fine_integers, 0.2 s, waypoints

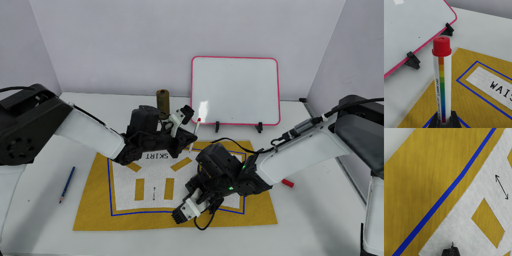R 219 -15 16, 24 58 -78, 58 56 60, 0. L 387 -32 99, 45 -83 -32, -88 -48 0, 9. Camera -178 16 620, 76 -6 -65, -5 -100 4
21906,-1527,1647,10307,27493,10409,0,38658,-3239,9917,18595,-11003,13302,883

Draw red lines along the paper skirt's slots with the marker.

21192,-760,759,10023,27926,10388,0,38550,-2993,8941,18753,-11021,13299,0
